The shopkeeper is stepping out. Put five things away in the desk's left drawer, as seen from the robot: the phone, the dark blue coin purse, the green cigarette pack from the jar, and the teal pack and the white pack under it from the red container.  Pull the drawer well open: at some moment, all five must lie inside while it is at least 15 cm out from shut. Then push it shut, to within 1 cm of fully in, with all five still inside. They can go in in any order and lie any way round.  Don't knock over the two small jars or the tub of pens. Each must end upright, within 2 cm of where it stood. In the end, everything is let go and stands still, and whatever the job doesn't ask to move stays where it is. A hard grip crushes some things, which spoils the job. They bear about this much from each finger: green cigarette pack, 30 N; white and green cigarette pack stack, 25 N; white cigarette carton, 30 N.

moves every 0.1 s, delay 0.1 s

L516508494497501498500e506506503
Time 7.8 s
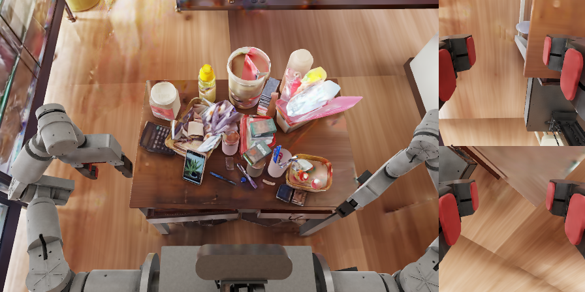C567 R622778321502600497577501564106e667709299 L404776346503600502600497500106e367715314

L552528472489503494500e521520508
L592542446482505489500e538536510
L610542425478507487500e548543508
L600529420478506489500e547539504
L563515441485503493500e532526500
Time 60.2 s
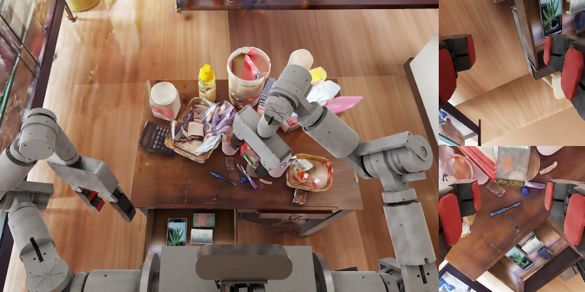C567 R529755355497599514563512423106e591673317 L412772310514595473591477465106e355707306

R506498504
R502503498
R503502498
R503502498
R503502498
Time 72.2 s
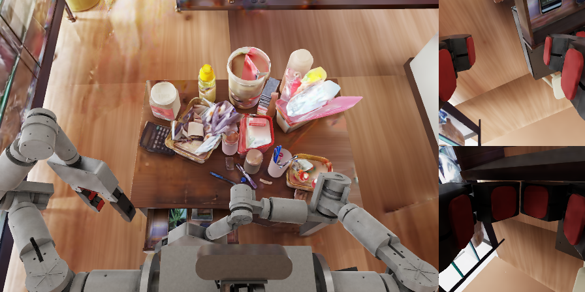C567 R449819275438576480579560485001e585743304 L412772310514595473591477465106e355707306

R499501514504501500499
R499501514504501500499e499502498
R498501515504500500499e499503497
R498501514504500500499
R499501514505500500499
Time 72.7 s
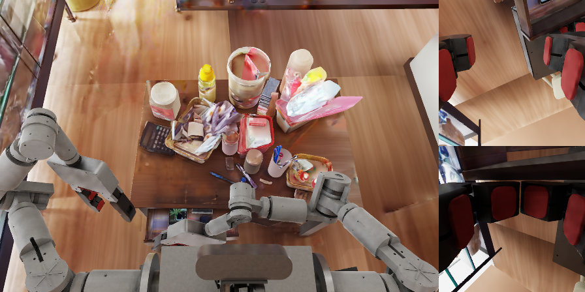C567 R448819283438577487578561490001e585742305 L412772310514595473591477465106e355707306

R499501515505500500499
R498501515504500500499
R498501514504500500499
R499501514504500500499
R499500515505500500499
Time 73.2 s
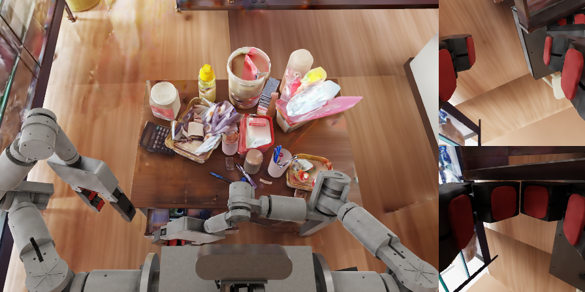C567 R447820290438578493579562495001e584741305 L412772310514595473591477465106e355707306

R498501515505500500499
R498501515504500501499e500504497
R498501514504500501499e500505497
R498501514504501500499
R499501514504501500499
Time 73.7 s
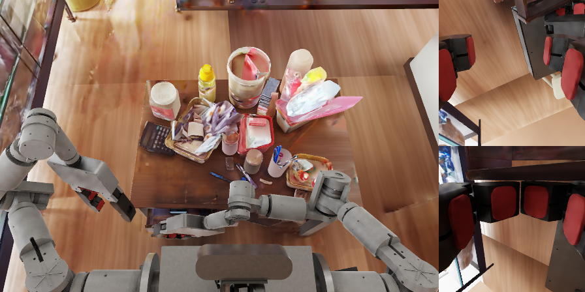C567 R446820298437578499578563500001e584741305 L412772310514595473591477465106e355707306

R499501515505500500499
R498501514505500500499
R499501514504500500499
R499500515504500500499
R498500515504500500499
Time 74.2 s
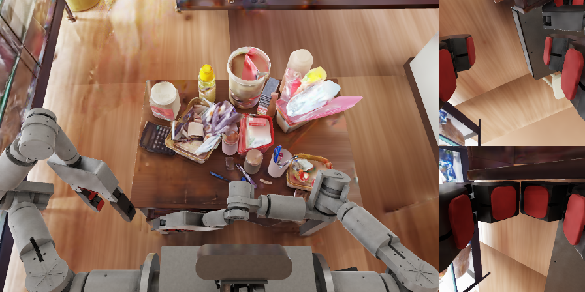C567 R445821304437578505578563504001e583740305 L412772310514595473591477465106e355707306

R498501515505500500499e499505496
R498501514505500500499e500506496
R499501514504500500499
R499500514504500500499
R498501515505500500499
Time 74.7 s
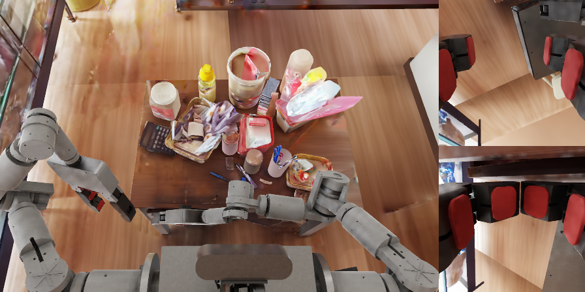C567 R445822312438577511578562509001e583741305 L412772310514595473591477465106e355707306

R498501515505500500499
R499500509
R500500502e502504498
R502486485500500500540
R505471469500499500540
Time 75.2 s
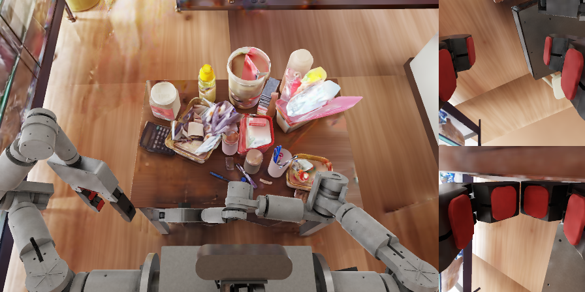C567 R445821315438577515578561512002e582740305 L412772310514595473591477465106e355707306

R514462479498500497540
R521458491496501494540
R524456499496501493540
R526456499496501492533
R526455499495501492536
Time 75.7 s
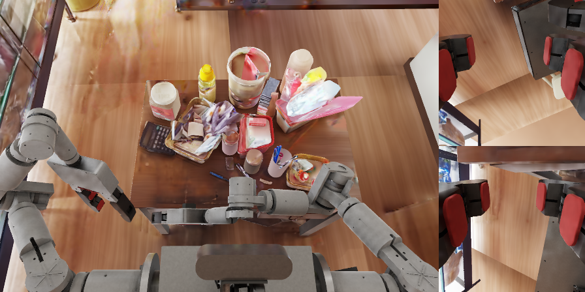C567 R454801309445582512583555508087e579730310 L412772310514595473591477465106e355707306

R525455499495501492510
R525455499495501492500
R525456499495501492500
R515474499497500496500e498470506
R504493499e504486505
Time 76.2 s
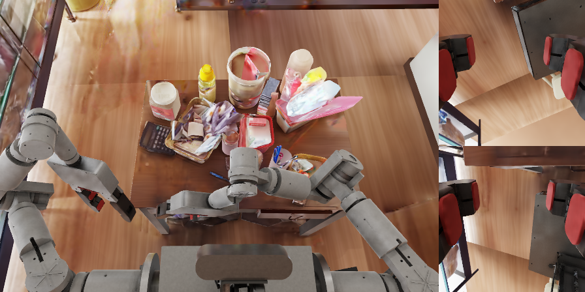C567 R465779308456590506590544501106e574713313 L412772310514595473591477465106e355707306

hold
hold
hold
hold
hold
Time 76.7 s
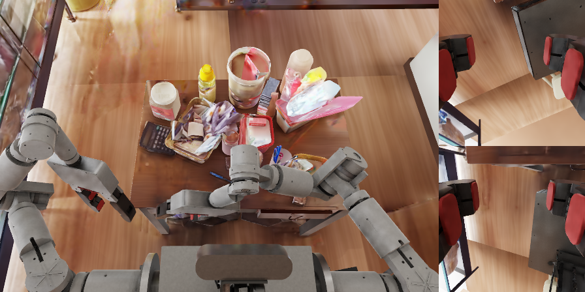C567 R466776307456590505590544502106e575709314 L412772310514595473591477465106e355707306

hold
hold
hold
hold
hold
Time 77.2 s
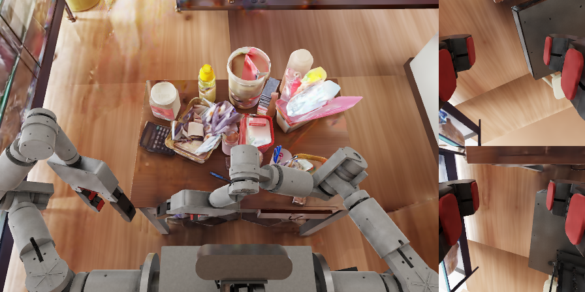C567 R466776307456590505590544502106e575709314 L412772310514595473591477465106e355707306

hold
hold
hold
hold
hold
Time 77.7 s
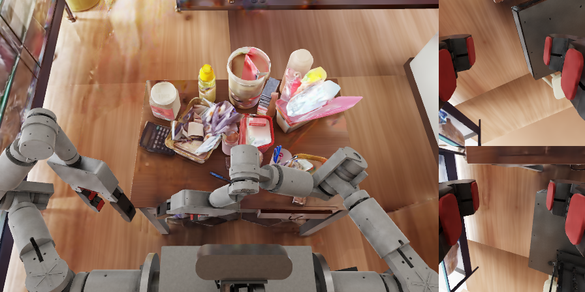C567 R466776307456590505590544502106e575709314 L412772310514595473591477465106e355707306

done
